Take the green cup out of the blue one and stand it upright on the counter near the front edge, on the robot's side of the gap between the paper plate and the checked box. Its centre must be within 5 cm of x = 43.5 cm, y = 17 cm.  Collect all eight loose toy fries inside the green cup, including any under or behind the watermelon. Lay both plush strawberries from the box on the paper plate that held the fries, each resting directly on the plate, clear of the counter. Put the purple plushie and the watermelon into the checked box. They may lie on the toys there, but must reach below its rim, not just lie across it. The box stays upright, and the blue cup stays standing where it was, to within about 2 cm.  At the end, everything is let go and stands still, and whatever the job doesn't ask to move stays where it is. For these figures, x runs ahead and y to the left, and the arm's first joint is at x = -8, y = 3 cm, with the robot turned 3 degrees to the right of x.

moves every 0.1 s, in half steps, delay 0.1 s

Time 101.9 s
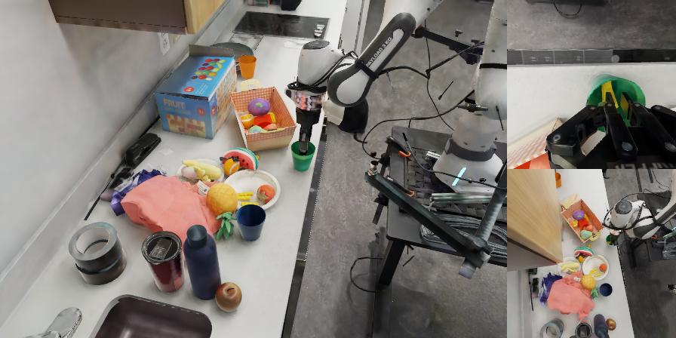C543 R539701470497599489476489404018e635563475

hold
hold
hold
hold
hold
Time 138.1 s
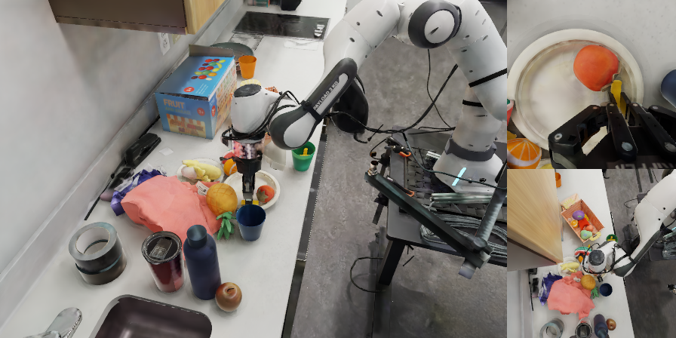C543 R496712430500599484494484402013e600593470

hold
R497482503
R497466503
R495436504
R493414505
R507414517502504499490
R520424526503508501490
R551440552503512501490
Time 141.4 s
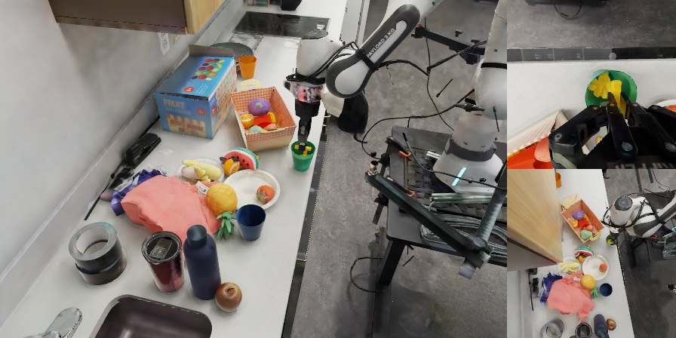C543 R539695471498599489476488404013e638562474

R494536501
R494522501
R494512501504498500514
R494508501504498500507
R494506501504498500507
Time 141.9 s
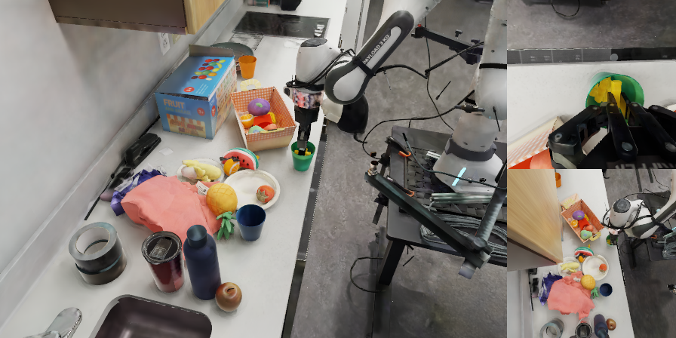C543 R539699471498599488475488404017e635564475

R494506501
R496506500
R496506500
R496504500
R496502500
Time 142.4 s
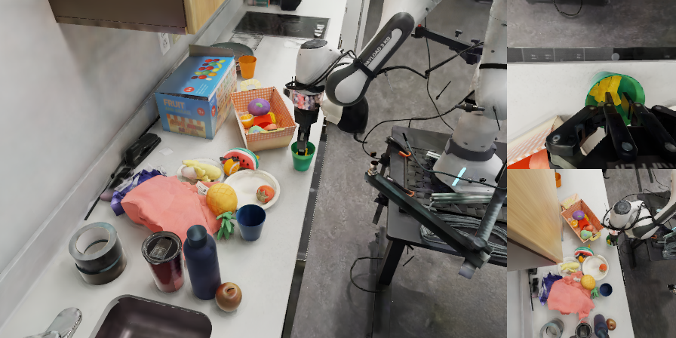C543 R538700471498599490476489404019e634564475

R496500502
R496498500
R496498500
hold
hold
hold
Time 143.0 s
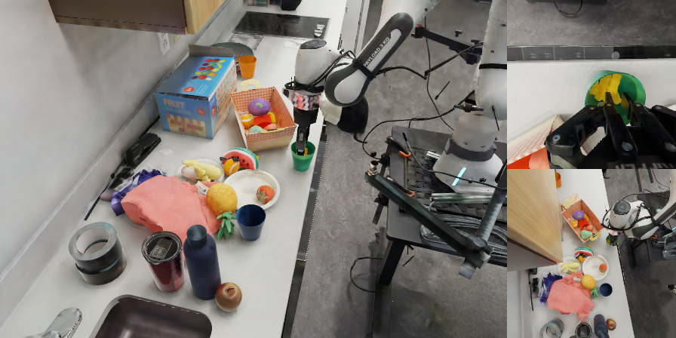C543 R538700471497599490476489404019e634564475

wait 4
R505482502
R511464504
R512432508499508498500
R515404509500518500500
R511392515502550499514
R509392520503576501514
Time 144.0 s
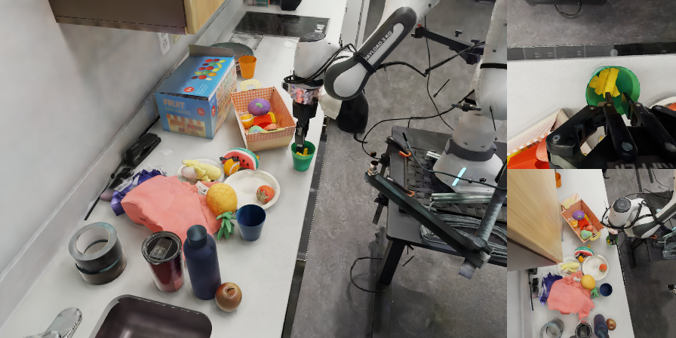C543 R537694472497600491470490405021e637563474

R502412530504596500523
R493434540504604500514
R481460556506606499522
R468478568506608499516
R455502582506608498519
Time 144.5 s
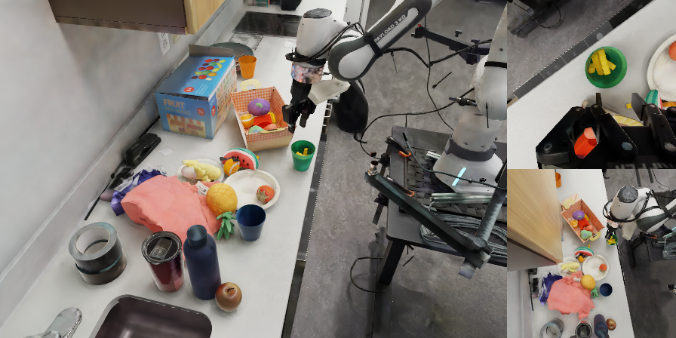C543 R533680479491600498421492439051e644560472

R443520592504610498512
R433542598502608499521
R428556601501608497512
R432556590501598497518
R437552577501588497511
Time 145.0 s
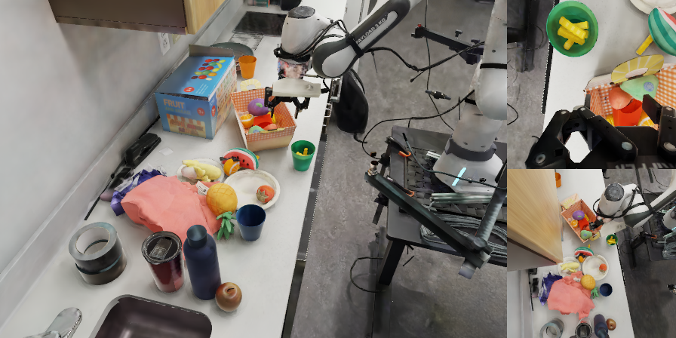C543 R523683497492599508401491505076e635564477

R448538552501568497511
R459526537501550497506
R475512517501530497500
R485504506499516498500
R496500500499508498500
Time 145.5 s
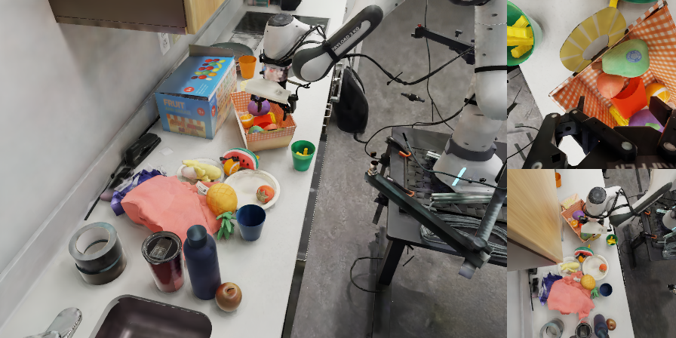C543 R515690507496599512410491542089e623571482

hold
R503498497
R503498497
R503498497
hold
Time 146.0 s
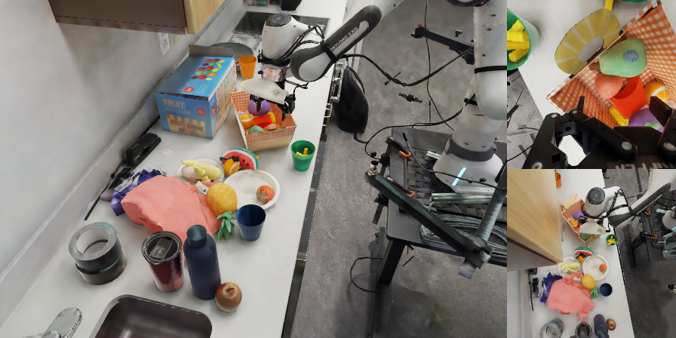C543 R515690507496599512411491544089e623571482

hold
hold
hold
R499506498506500493486
R498512496514500487486
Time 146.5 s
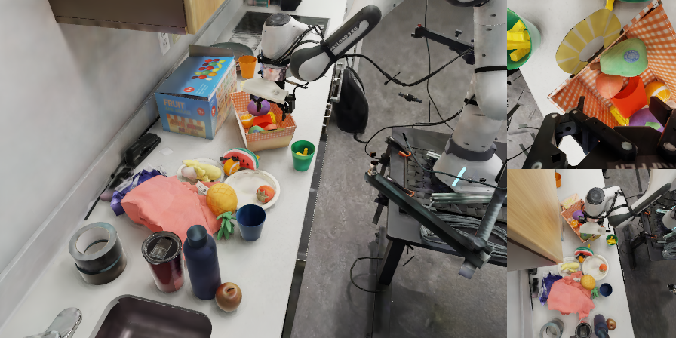C543 R515690507497599512411492544087e622571481

R496530500520500485478
R492548501522500484487
R492558508515500489489
R493558514508500494500
R494540516
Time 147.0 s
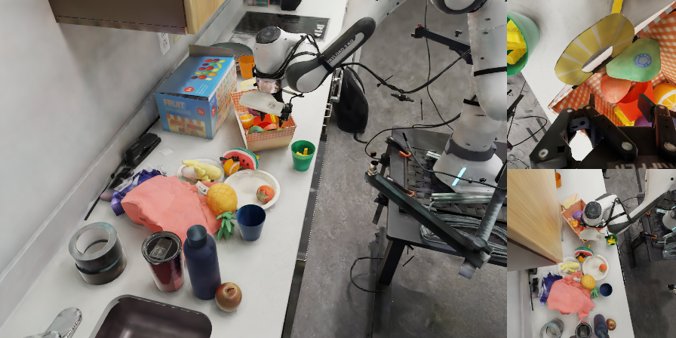C543 R516696506506597522410496544063e617575480

R493520514
R491504508
R491498504
R492498501
R496502500
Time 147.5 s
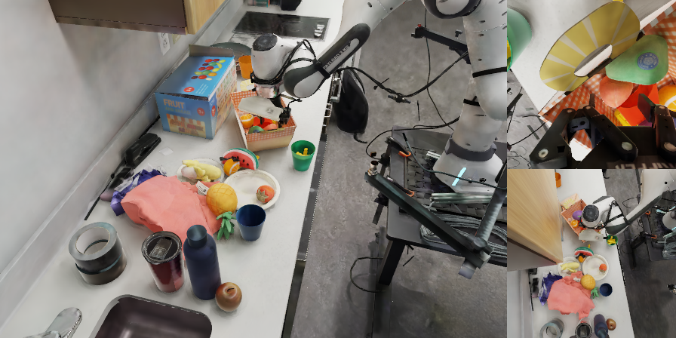C543 R515699508507597523410496544063e614577480

R501512502
R503522503
R504530505
R508534508
R508536509
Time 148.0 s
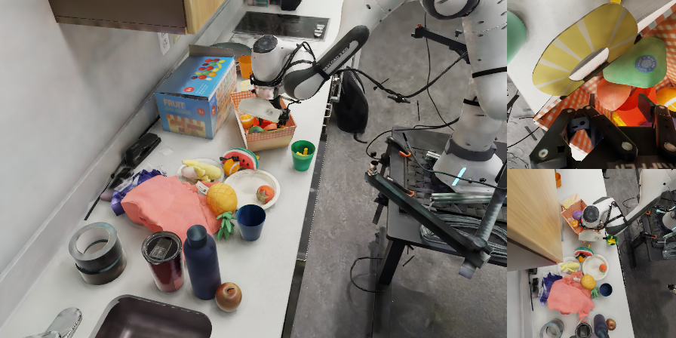C543 R515701508506597523410495543063e614578481

R508536509
R508534509
R508534509
R509524505
R508514503
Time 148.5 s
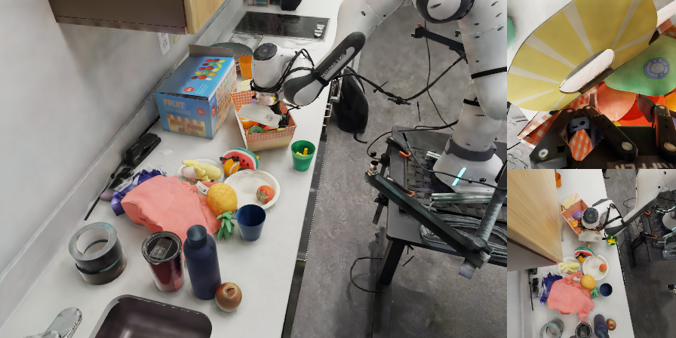C543 R515707510506597523410495543063e611580481

R507506501500500500460
R507502501500500500460
R507502501500500500460
R507502501500500500460
R507502501500500500460
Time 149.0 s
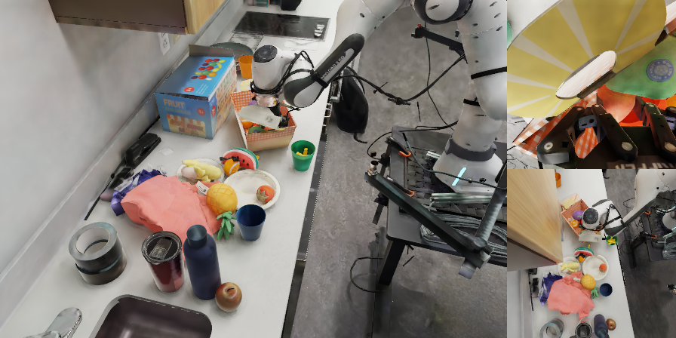C543 R515708510506597524410495543045e611581482

R507502501500500500460
R507500501500500500460
R507500501
R507498501
R507498501
R507498501
R507496495
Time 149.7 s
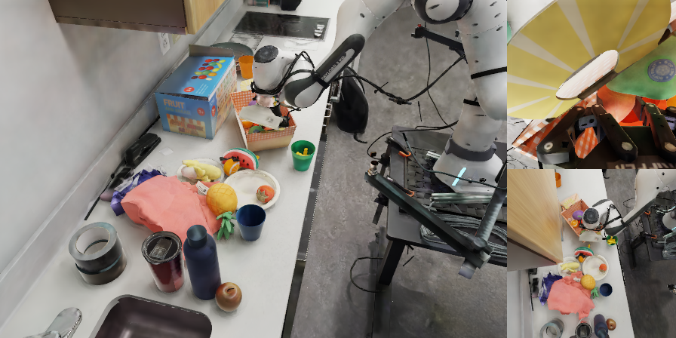C543 R515709510506597524410495543045e611581482

R505494491
R504492485
R503492481
R500492480
R497492482
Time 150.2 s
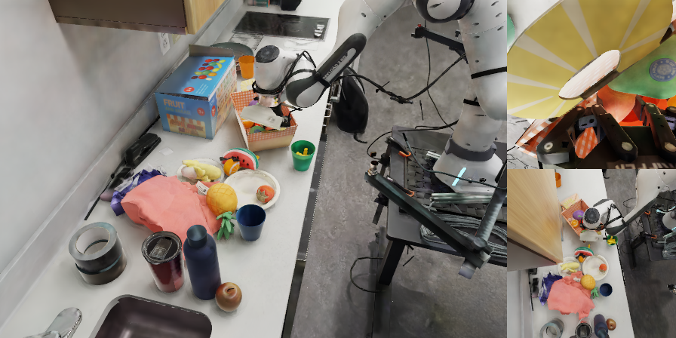C543 R516709510506597524410495543045e612580482

R496492485
R494492485
R494492485
R494492485
R494492487
R496494491
R498496496
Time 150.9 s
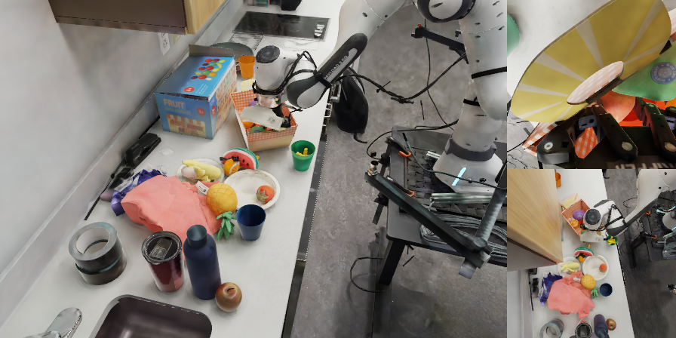C543 R516708508506597524410495543045e612580481

hold
hold
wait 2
R500484500
R500470500
R498456501
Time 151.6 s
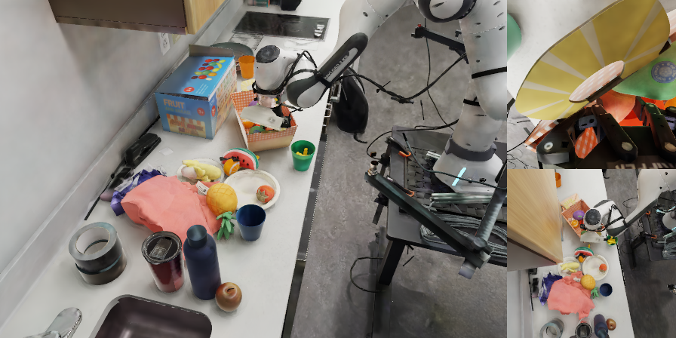C543 R516707508506597524410495543045e612579481

R497448499
R497444499
R497444499
R497436497495494498490
R496428495493488499490
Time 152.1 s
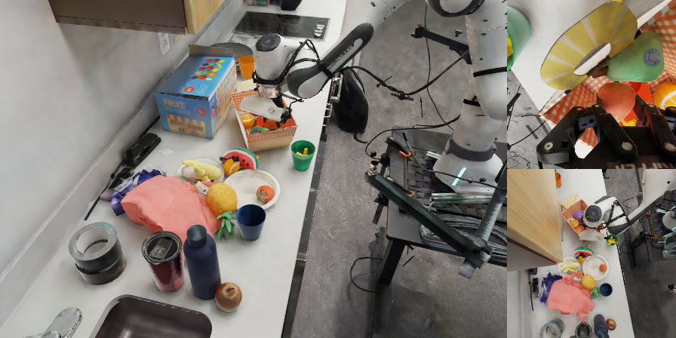C543 R516697508506597525410494544045e616575480

R485406485488478498490
R476388475487470499490
R458398453484464498490
R441418434484460498490
R420466404483458496490
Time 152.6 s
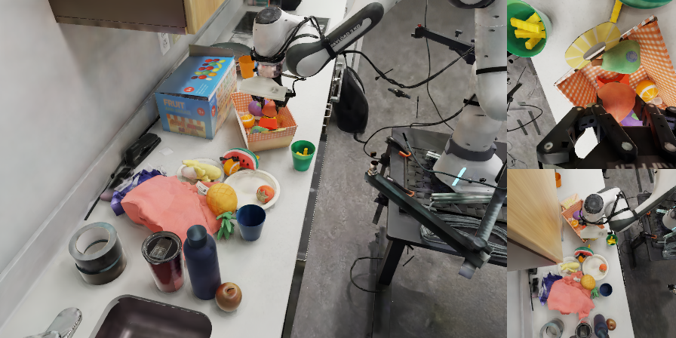C543 R513679503503598521405496531045e622571478

R403508385483458496490
R398542363483458496490
R397564351482460494490
R413572342482460494490
R428568337482460494490
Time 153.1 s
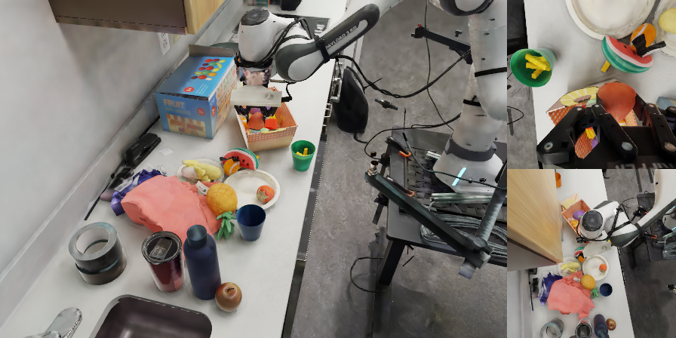C543 R501678478500599513400499507045e616575474

R443574342481460497490
R453580348481462497490
R457598384482464499490
R456612417483464501490
R459602459486474502490
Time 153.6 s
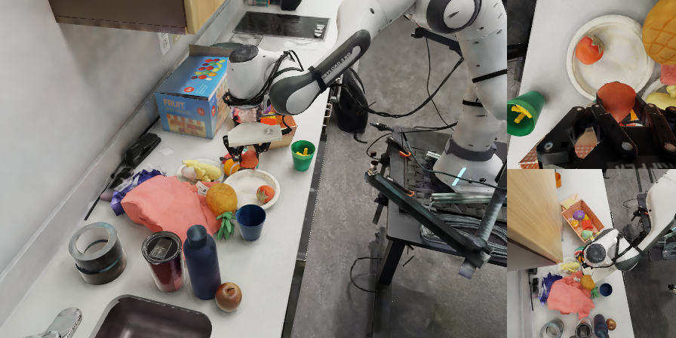C543 R496690448501600505402502483045e606584469

R461586486489482500490
R469558498493490503490
R475536502493494505490
R478522505495494504490
R480516504495496504490
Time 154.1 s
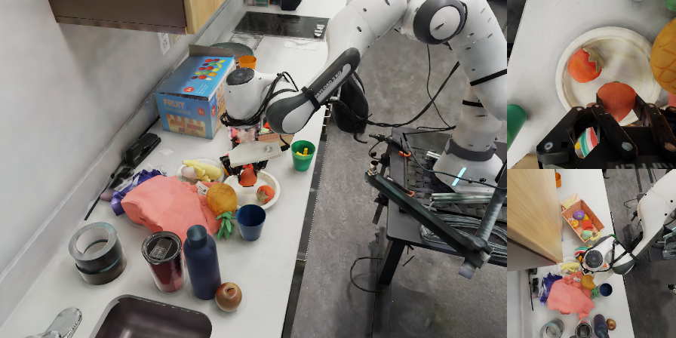C543 R495702444502600502403503475045e601590469

R481514506495496504490
R482514503495496504490
R482514503495496504490
R482514503495496504490
R485528504
R490538502
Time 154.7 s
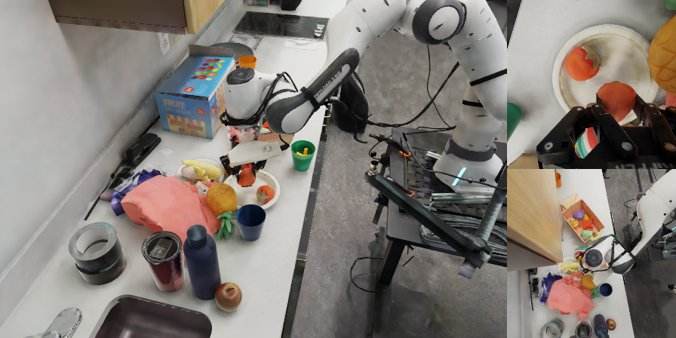C543 R493703445501600501404501473045e601591470

R493544499
R495546498
R495532498
R496518500
R494506502502500499521
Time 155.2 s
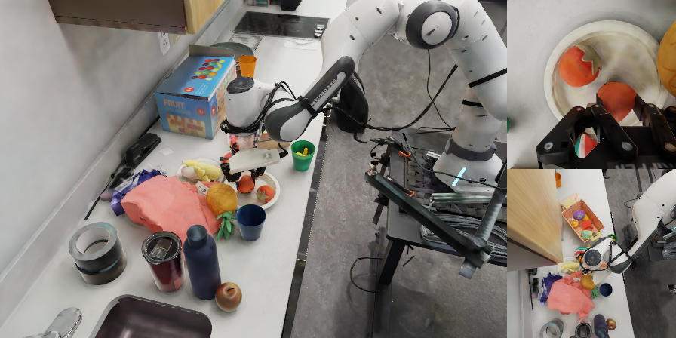C543 R493710444501600499404500473045e599594470

R494498502503500501522
R494498502503500501521
R494498502503500501515
R494500502503500501506
R496500502
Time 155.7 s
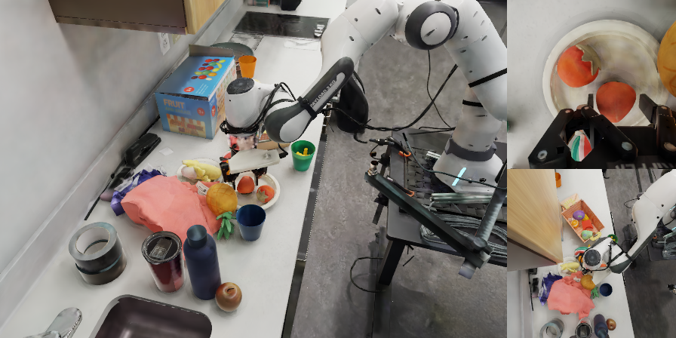C543 R493710445500600499404500473067e599594470

hold
hold
hold
hold
hold
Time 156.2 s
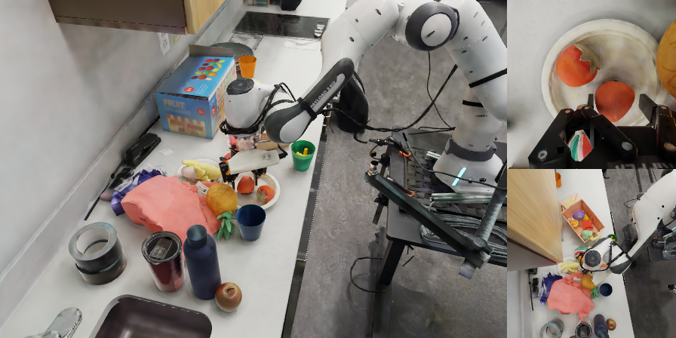C543 R492710445500600500404500473066e599594470

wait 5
R503482501
R507464501
R509426507503506497500
R516392513504510494500
R524366540508518492506
R533354562509522490506
R544378603511524489508
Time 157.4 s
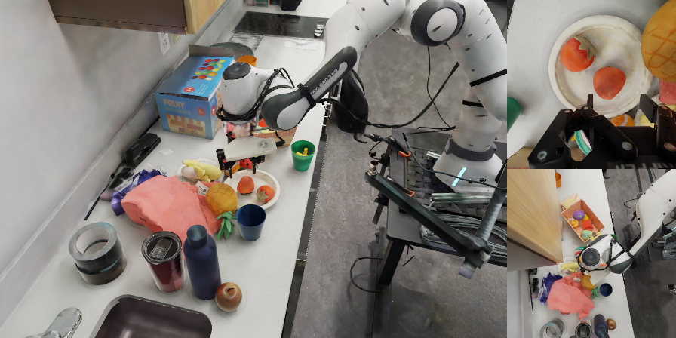C543 R491697448501600503403501477070e601590470

R551408635511526489500
R556450657508526488506
R562480665506524489500
R569498666506522489506
R572504663506518489500
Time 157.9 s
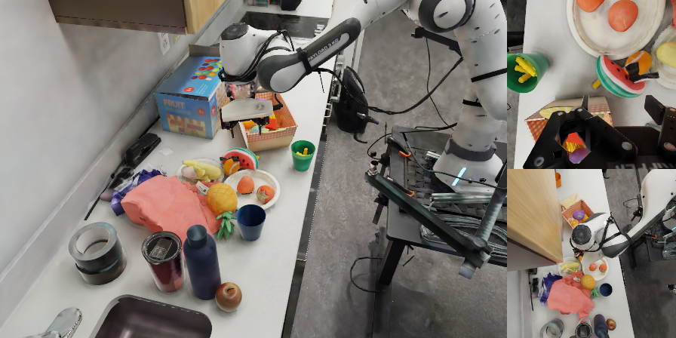C543 R495684476506599511401507493079e607584475

R574506658504516489500
R573508656504514489500
R568518634507514491505
R562530615507514491505
R549538573508512492506
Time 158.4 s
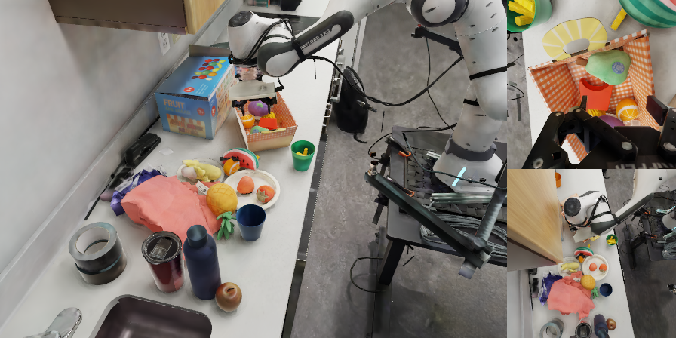C543 R504687508513598515401512506085e608583482

R534544540506510493500
R519536514505506496500
R512524502
R506512499
R506502498
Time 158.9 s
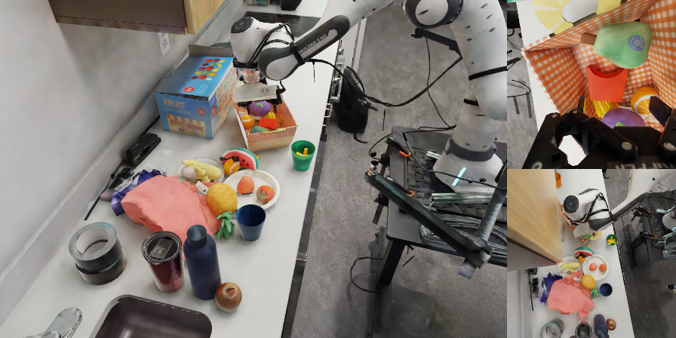C543 R509693516518597517402516511088e608585484

R504500500
R504500500
R506500499
R506500499
R508500499
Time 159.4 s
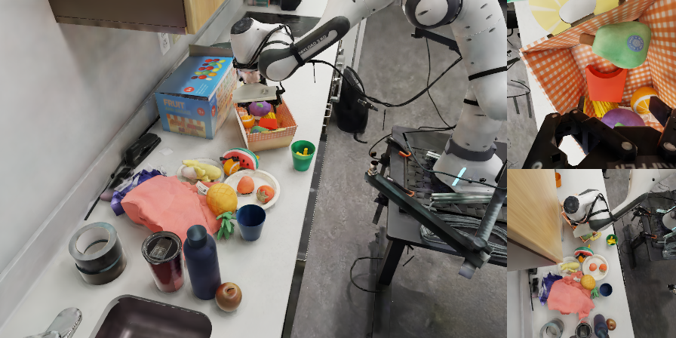C543 R508693516517597517402515512088e607585484

R508498499
R506496499
R506494499
R504494500
R502496499
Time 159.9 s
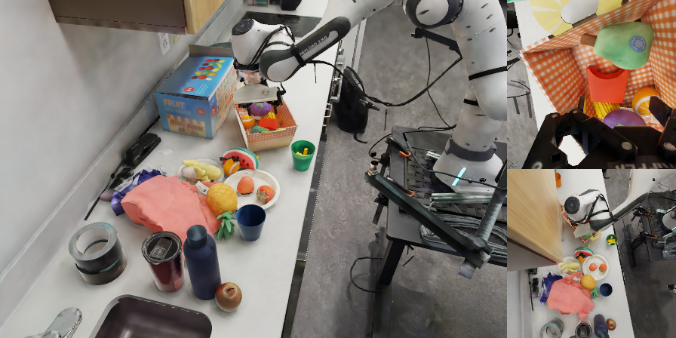C543 R509694515517597517402515512088e608585484

hold
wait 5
R501504497490502502500
R505508496482502503500
R509518490467502505492
R512526486459500507492
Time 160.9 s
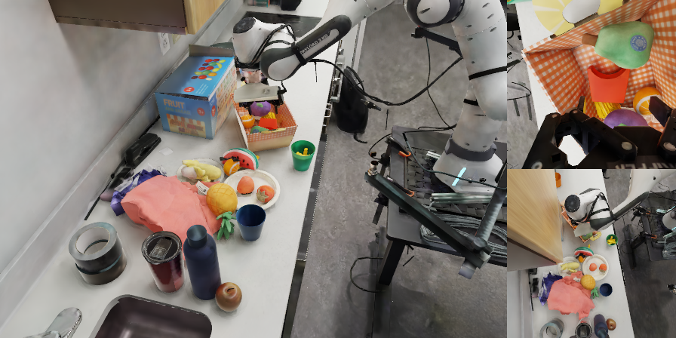C543 R510694516517598514402515513088e608584485

R512534486466498506494
R508538488477498503500
R504530483486496502500
R495520478490496502500
R491512478490496502500
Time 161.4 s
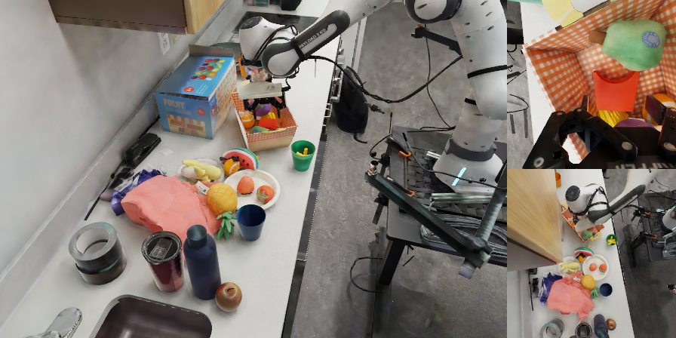C543 R513699516515599502402515512080e610584489

R490506482492498501500
R490506487492498501500
R491506489492498501500
R494514492492498501500
R496524495
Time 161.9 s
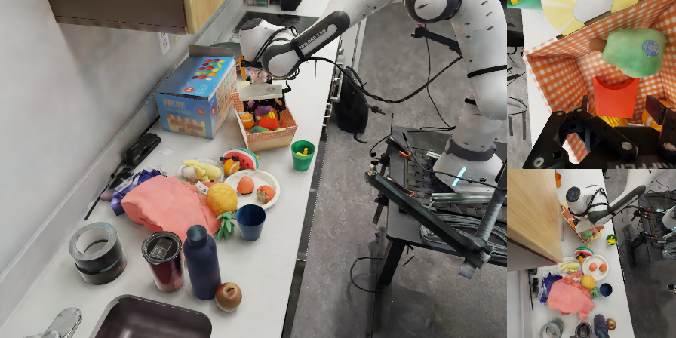C543 R512700514514599500402514511080e610584489

R497530499
R500534500
R501536497
R501534497
R502532499
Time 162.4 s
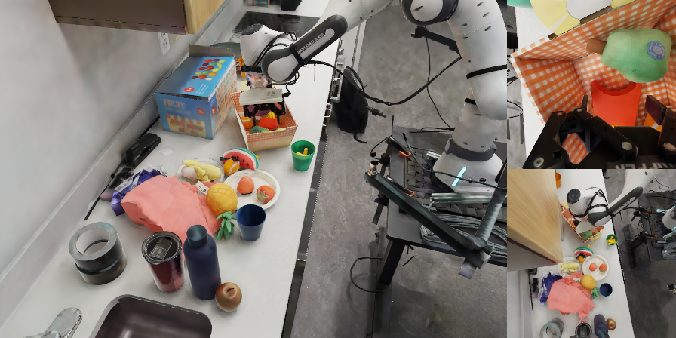C543 R512705514514599498402514510080e608586490

R504530500
R503522501
R503514501
R501506502502500499460
R501502502502500499460
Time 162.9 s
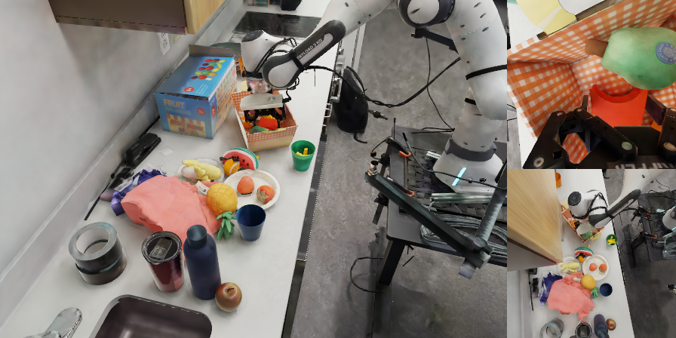C543 R513709513514599498402514510079e607587491

R501500502502500499460
R501502502502500499460
R501502502502500499460
R501502502502500499460
hold
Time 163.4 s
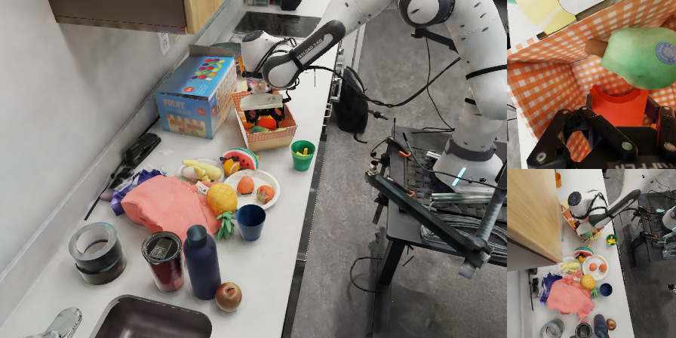C543 R513709513514599498402514510071e607587491

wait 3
R501496502
R501490502
R501490502
R501492502
R501492502
R501492502
R501490502
R501492502
R501492502
R501492502
R501492502
R501492502
R501492502
R503494501
R502498499
hold
